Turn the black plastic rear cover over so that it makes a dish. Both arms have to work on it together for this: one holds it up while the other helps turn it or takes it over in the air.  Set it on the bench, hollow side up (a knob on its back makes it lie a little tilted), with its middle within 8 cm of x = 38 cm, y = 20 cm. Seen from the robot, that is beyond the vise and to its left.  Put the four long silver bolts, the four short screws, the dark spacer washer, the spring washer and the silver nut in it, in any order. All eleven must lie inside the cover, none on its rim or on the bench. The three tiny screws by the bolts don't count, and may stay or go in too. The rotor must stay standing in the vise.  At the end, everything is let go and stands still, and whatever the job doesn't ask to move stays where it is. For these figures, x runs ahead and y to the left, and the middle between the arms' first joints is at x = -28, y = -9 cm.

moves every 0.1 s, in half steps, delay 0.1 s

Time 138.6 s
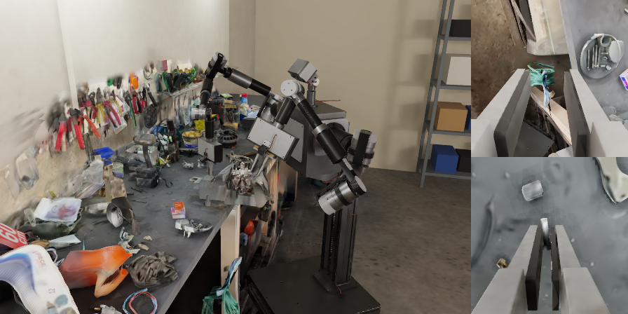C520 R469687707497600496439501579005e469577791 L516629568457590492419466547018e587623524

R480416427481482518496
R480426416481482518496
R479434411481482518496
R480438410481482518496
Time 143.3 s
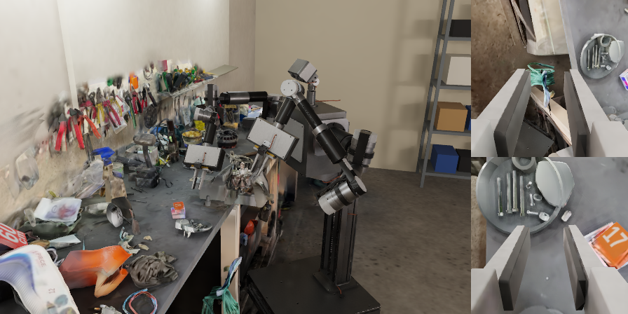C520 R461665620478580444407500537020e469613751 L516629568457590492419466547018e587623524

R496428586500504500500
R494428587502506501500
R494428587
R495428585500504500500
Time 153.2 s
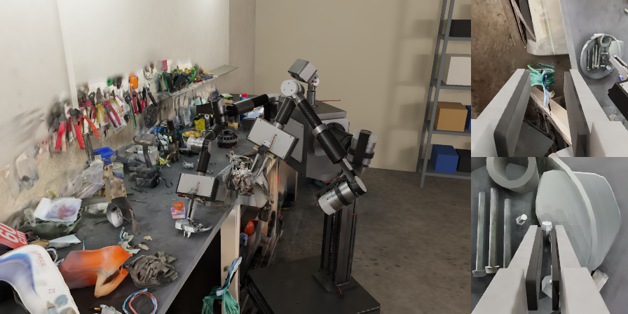C520 R456689597479577440406501534005e483629730 L516629568457590492419466547018e587623524

hold
hold
hold
R500498500500500500540
R500500500500500500540
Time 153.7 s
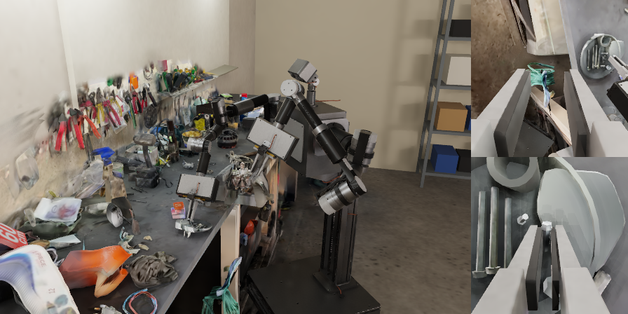C520 R456689597479577440406501534014e483630730 L516629568457590492419466547018e587623524

R500500500500500500522
hold
hold
hold
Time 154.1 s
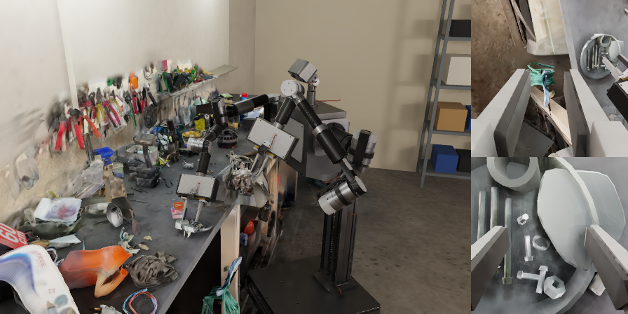C520 R456689596479577440406501534045e483629730 L516629568457590492419466547018e587623524

hold
R504478508
R506456517
R519436537502502501500
R526426552503504499500
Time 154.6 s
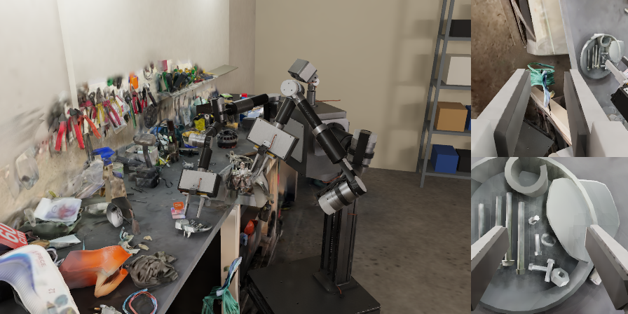C520 R459683599479577440406501534045e481626733 L516629568457590492419466547018e587623524

R529422560502504501500
R531428562502506501500
R534430565
R535430568502504501500
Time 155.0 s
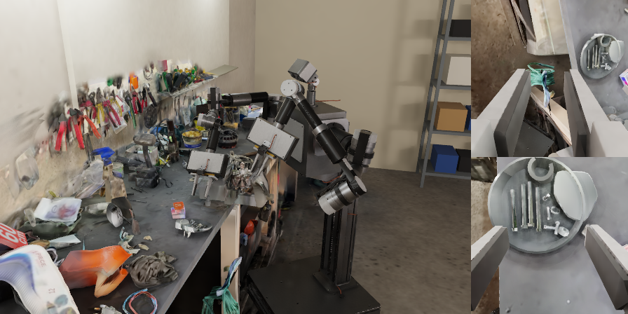C520 R466668611478579442407501537045e474615743 L516629568457590492419466547018e587623524

R533432567504506499500e482458544
R536432566e486460539
R536430564500504500500
R536430566502506501500
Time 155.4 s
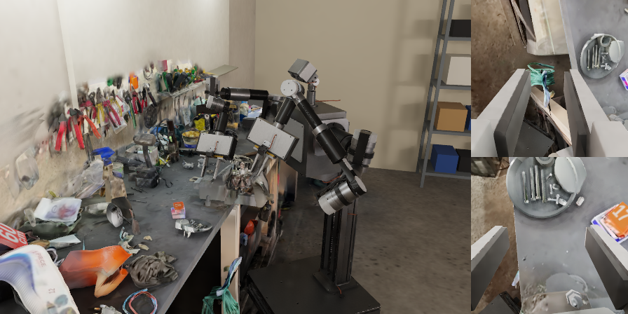C520 R474655626476580445409501541045e470605752 L516629568457590492419466547018e587623524

R536432566503504499500
R536432566503504499500
R518458538
R504486508
